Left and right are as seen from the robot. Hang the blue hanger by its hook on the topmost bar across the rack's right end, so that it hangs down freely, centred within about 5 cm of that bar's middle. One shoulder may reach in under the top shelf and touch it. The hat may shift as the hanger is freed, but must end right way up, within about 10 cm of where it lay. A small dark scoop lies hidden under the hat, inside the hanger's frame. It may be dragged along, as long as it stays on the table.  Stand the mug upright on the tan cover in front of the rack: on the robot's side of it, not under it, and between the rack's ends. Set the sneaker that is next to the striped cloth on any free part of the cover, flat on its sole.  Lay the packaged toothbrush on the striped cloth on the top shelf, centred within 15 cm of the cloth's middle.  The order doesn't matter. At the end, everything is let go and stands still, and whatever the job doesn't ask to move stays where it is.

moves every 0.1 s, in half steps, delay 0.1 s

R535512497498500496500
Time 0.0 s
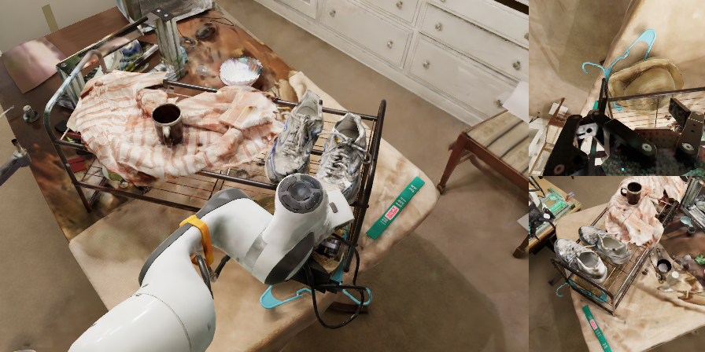C551 R523736386510596527408499540089e444648278

R569524493496498489500
R621540492492498481500
R660552489490496477500
R681558490487496474500
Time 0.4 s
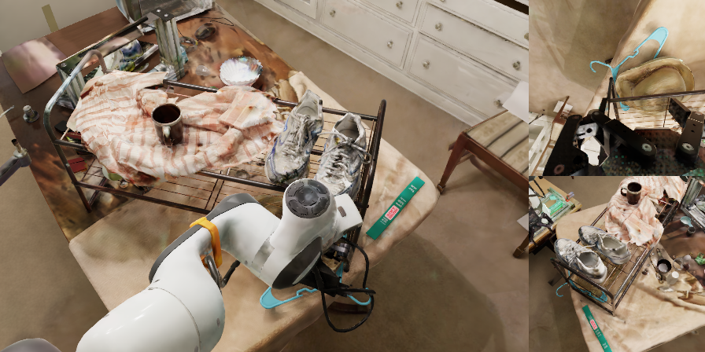C551 R534740385517595526408505540089e447646283

R693560492486494473500
R697562496484494472500
R699562497484494472500
R699562497484494472500
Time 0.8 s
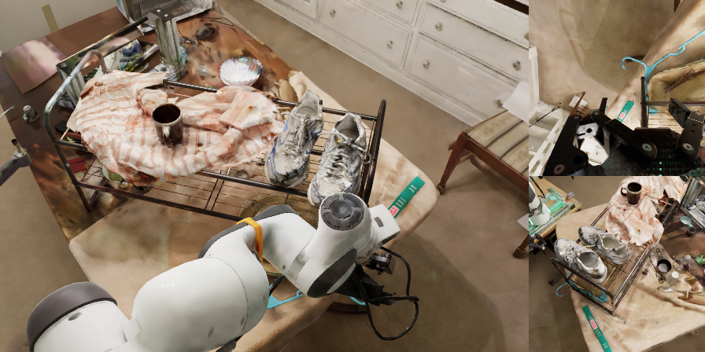C551 R560749382528594521409518538089e458644299

R700560495482494471500
R700560495482492471500
R702560497484492469500
R700564505487492472500
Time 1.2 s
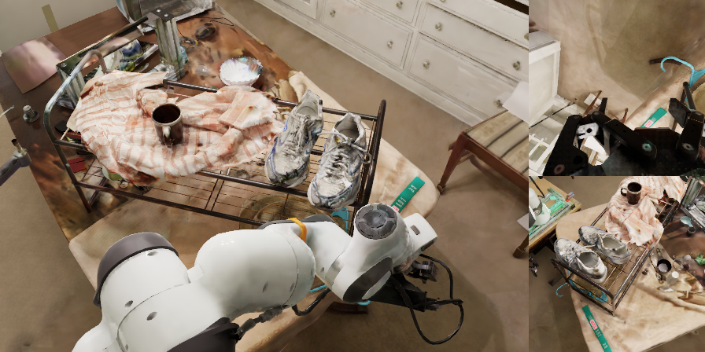C551 R586757380540590516412533534089e473647316

R698568514491490475500
R682576550501484483500
R669582580510476490500
R621582624525468504500
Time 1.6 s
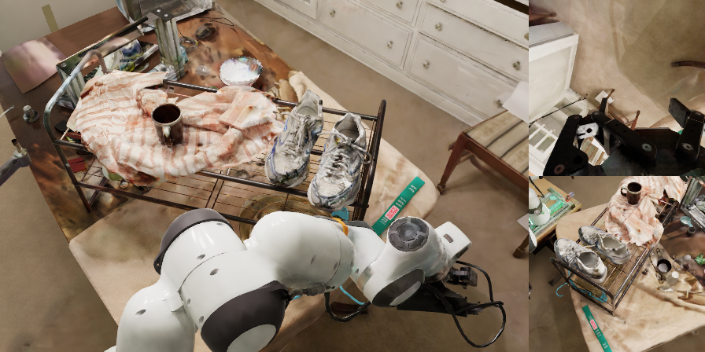C551 R610768383547587517413541528089e490657328

R583578653536464516500
R536562671544462525500
R501548679548460533500
R476538682550460537500
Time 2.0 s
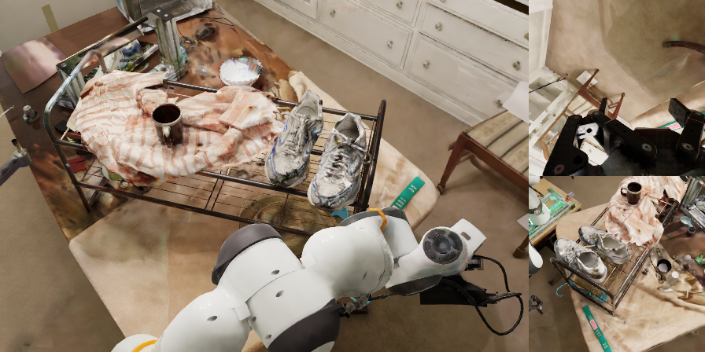C551 R615780406531586540405526517089e508671328

R464532681552460541500
R463530672550462540500
R466532665550464537500
R479526636543472529500
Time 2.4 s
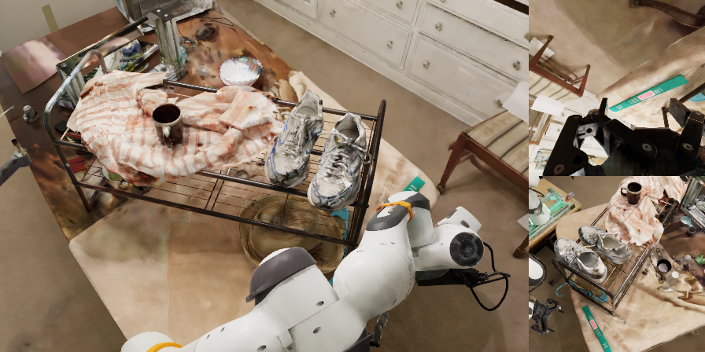C551 R605786431502578562400502500089e519684326

R489522611537478524500
R503510571524486514500
R513498541517492508500
R515490522510496503500
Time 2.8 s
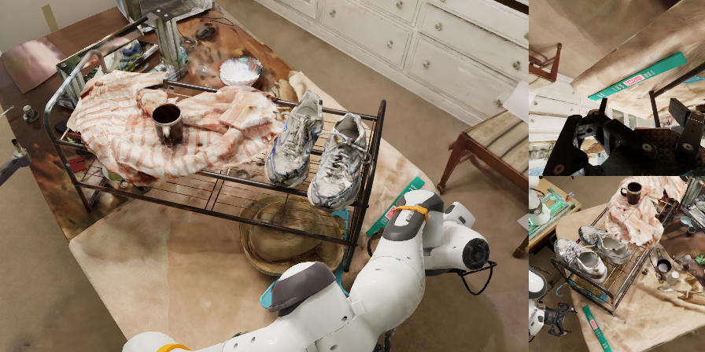C551 R602790443489569571401492491089e525696327

R512486514507498501500
R508486512
R505490509
R504494508
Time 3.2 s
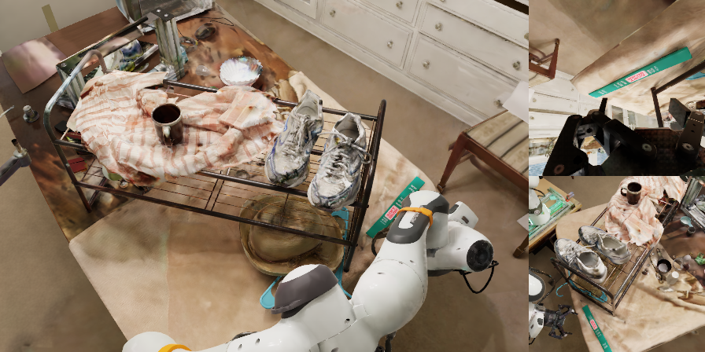C551 R603789444488567573401492491089e526699328

R502498504
hold
hold
hold
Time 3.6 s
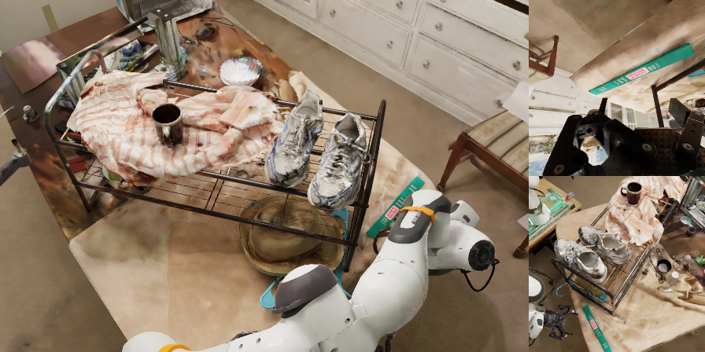C551 R603788445488566574401492490089e526700328

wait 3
R491516518
R483530538503500500500
R474548561506500499500
R472562577508502499500
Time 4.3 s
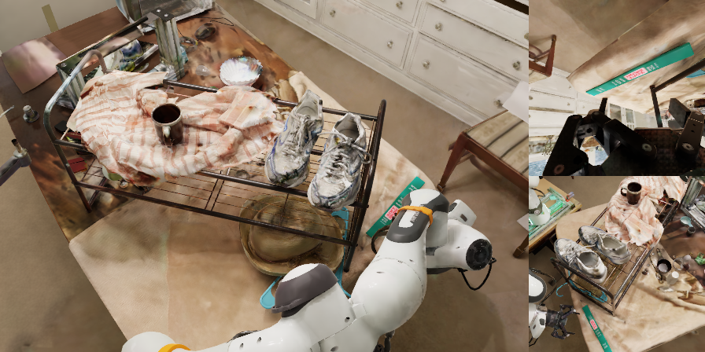C551 R600791448486566574401492489089e526702331

R476570585510504497500
R479570588511506499500
R491566567510506497500
R502560545507506498500
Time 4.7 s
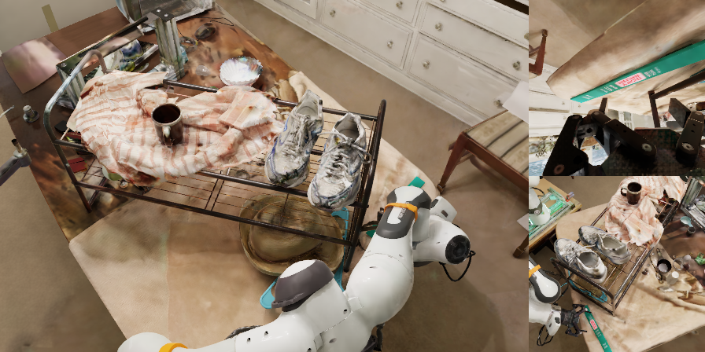C551 R593801460485563576401491488089e525711336

R514552524505506497500
R520544511505506497500
R522526505502506497500
R519512505502506497500
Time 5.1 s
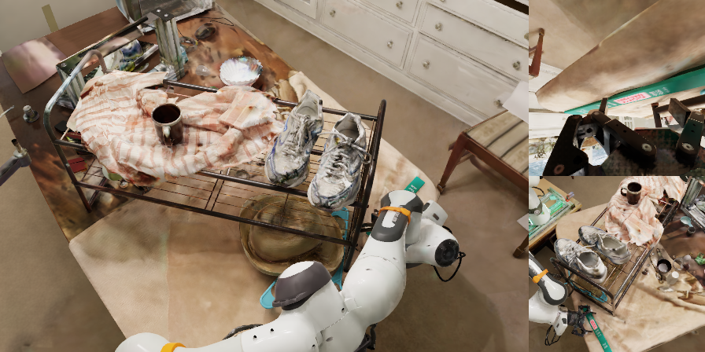C551 R593809462486562577401491488089e525718339

R515502507502504497500
R509496507
R508496506
R506498505
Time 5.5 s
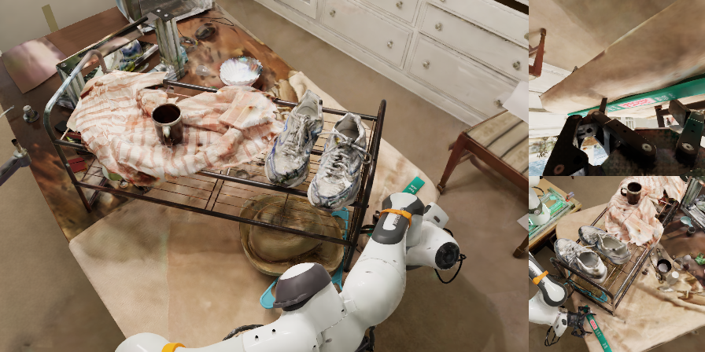C551 R594809463486562578401492489089e525719340

R506500502
R504502501
R503504500
hold
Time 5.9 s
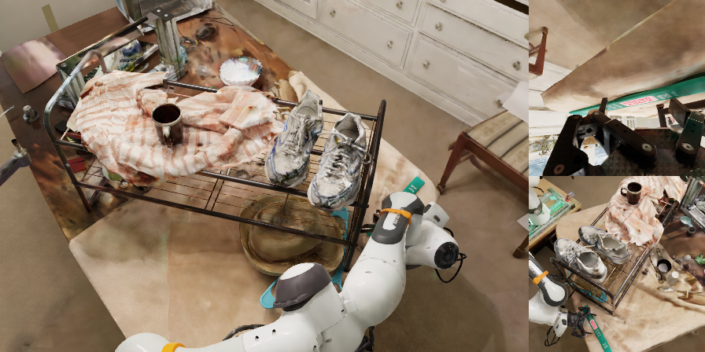C551 R595809463488561578401492490089e525720340

hold
hold
hold
hold
hold
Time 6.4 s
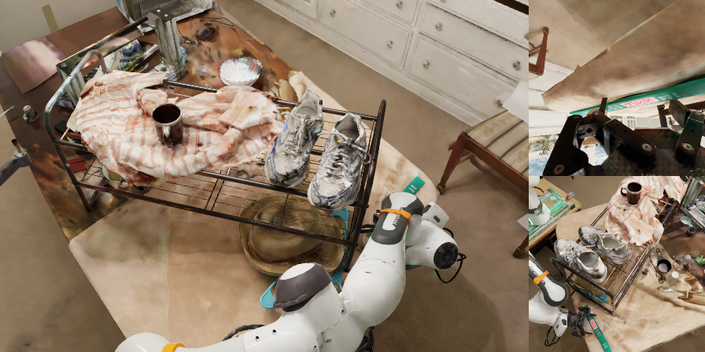C551 R595810463488561578401493490089e525720340

R498500499500500500460
R500500500500500500460
R498500499500500500460
R498500499500500500460
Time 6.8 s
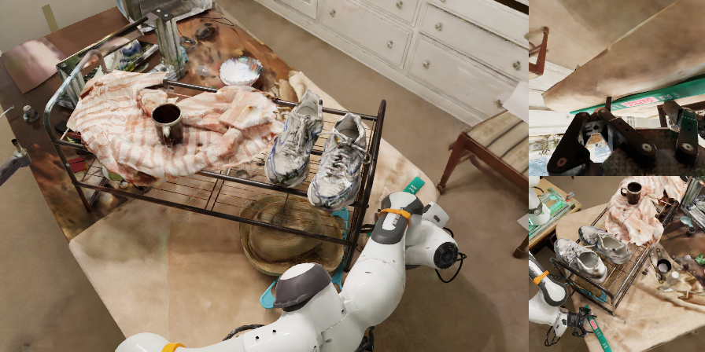C551 R595809463488561578401493490068e525720340

R500502497499500502460
R499506494497500500460
R497514490497500500460
R494520488494500501460
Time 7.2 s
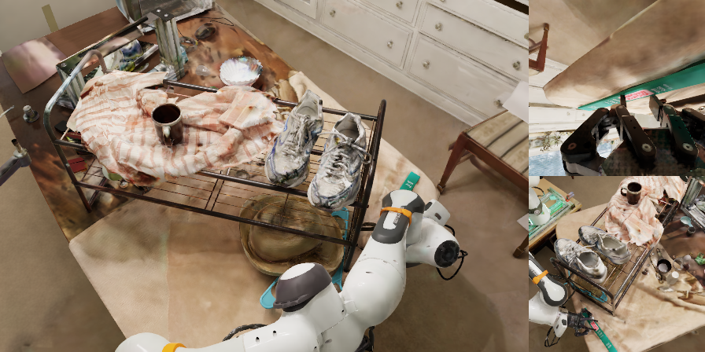C551 R596807465488560579401493490031e525720340

R496524486494500501469
R497526485494500501478
R498526483494500501488
R501526480493500499500
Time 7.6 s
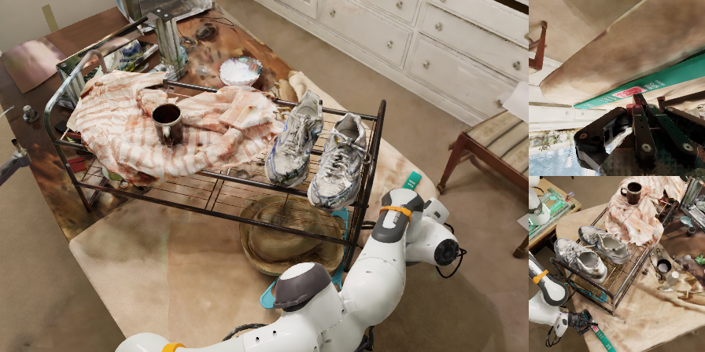C551 R595806466488559580401493490000e525719340

R502526478493500499500
R502526478493500499500
R501526480493500499500
R501526480493500499500
R501526480493500499500
R501526480493500499500
R501526480493500499500
R501526480493500499500
R501526480493500499500
R501526480493500499500
R501526480493500499500
R501526480493500499500
R501526480493500499500
R501526480493500499500
R501526480493500499500
R501526480493500499500
R501526480493500499500
R501526480493500499500
R501526480493500499500
R501526480493500499500
R501504486493500499500
R502484491493500499500
R503478480492506494500
R505472468492512488500
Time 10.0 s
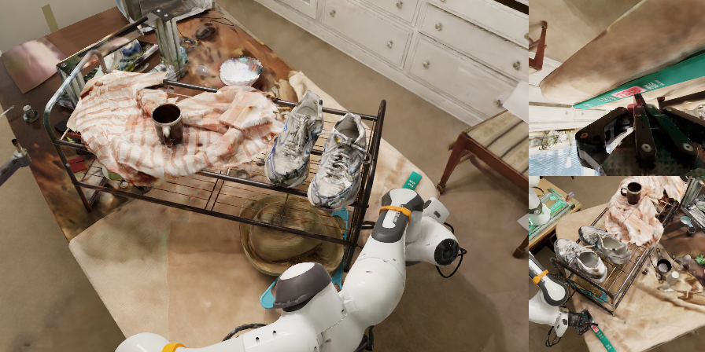C551 R596806465489560579401494490000e525718340

R498472470492510491500
R487470477494504495500
R483468486
R485472490
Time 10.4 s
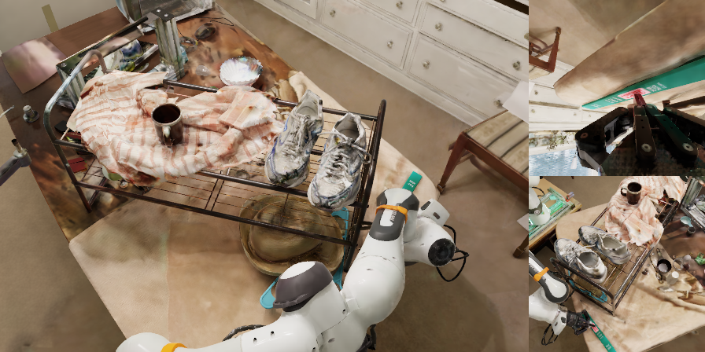C551 R597805462495563578400499495000e525715338

R486474492
R487476494
R488478496
R491484498
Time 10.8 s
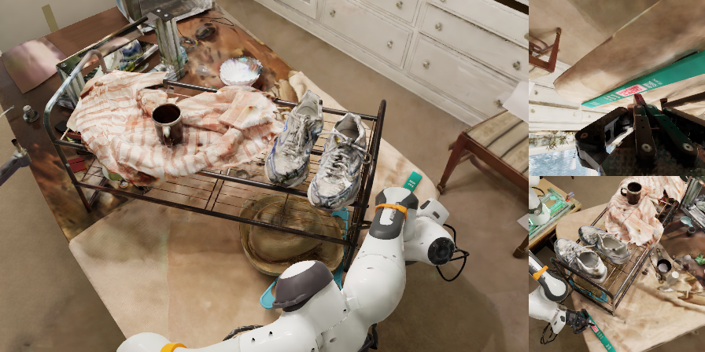C551 R596803462495563577400499495000e525712337

R494492498
hold
hold
R502504504
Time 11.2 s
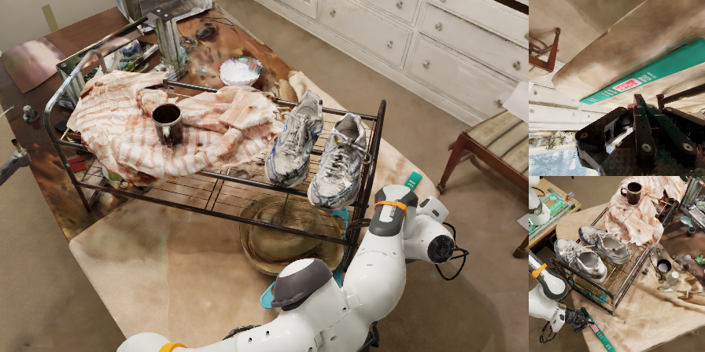C551 R595802461495564577400498495000e525710337

R502502504
R503500505
R503500505
R503500505
R503500505
R503500505
R503500505
R503500505502500501540
R503500505502500501540
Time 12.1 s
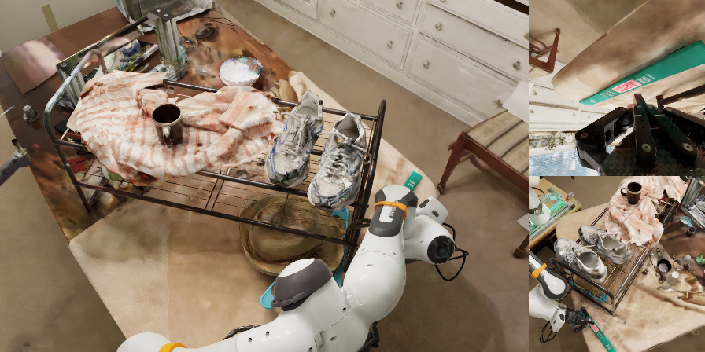C551 R595802461495564577400498495002e525710337

R503500505502500501540
R503502505502500501540
R502502504502500501540
R500502503502500501540
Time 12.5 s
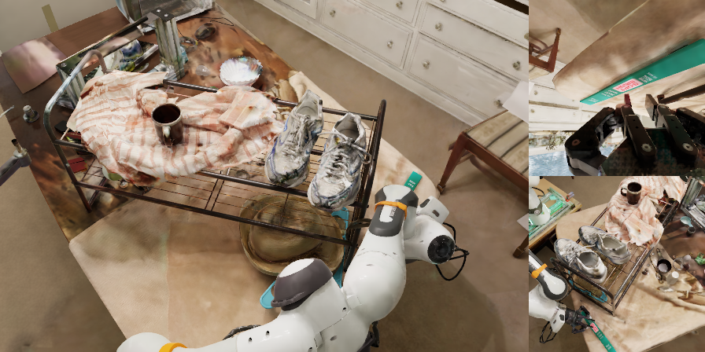C551 R596802461495563577400498495037e525710337

R499502502502500501540
R499500502500498500540
R499498502500498500534
R497498500500498500525
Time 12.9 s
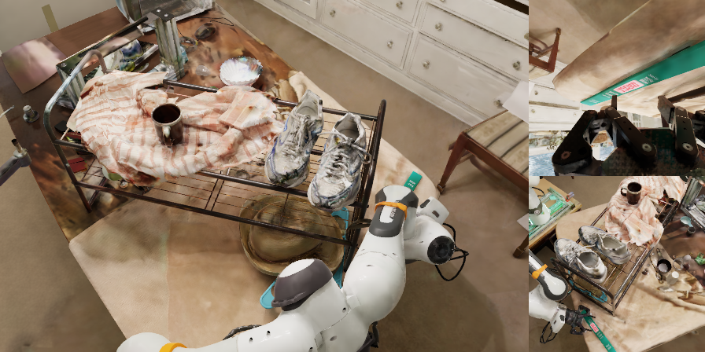C551 R596802461495563577400498495072e525711337

R498498499500498500517
R498500499500500500508
hold
hold
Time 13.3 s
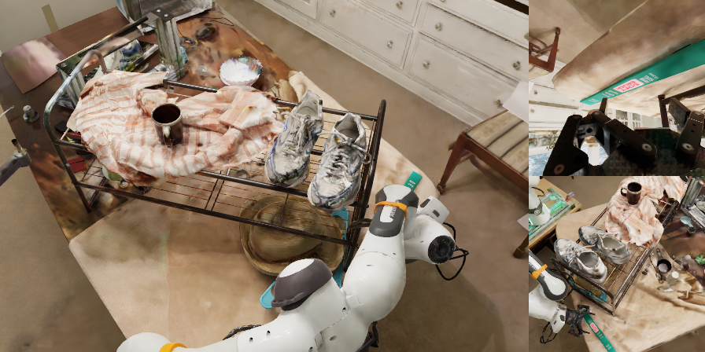C551 R596802462495563577400498495089e525711337

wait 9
R498512499
R500526500
R500536500
R503540500
R509538502
R513536503
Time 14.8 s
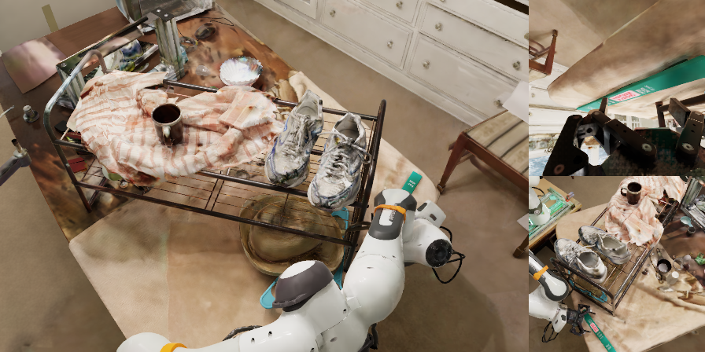C551 R594808461493563577400496494089e525714337

R513524506
R514514508
R513504510
R513500510
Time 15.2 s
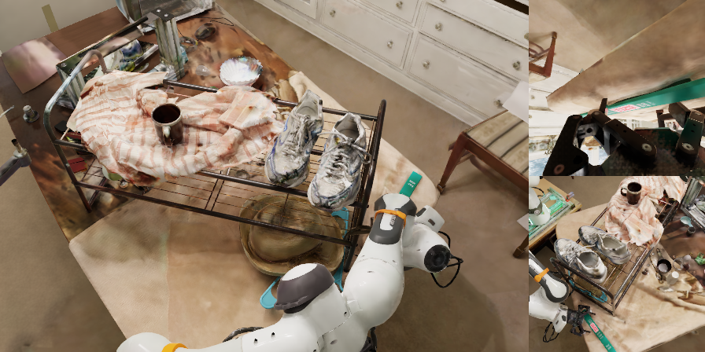C551 R594811460493563577400496494089e526716338

R513498510
R511500509
R509502507
R506504505
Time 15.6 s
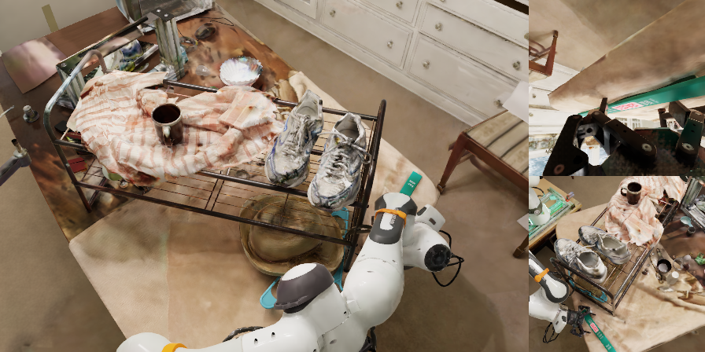C551 R595810461494563578400497495089e526717338

R504504501
R504504498
R502502497
hold
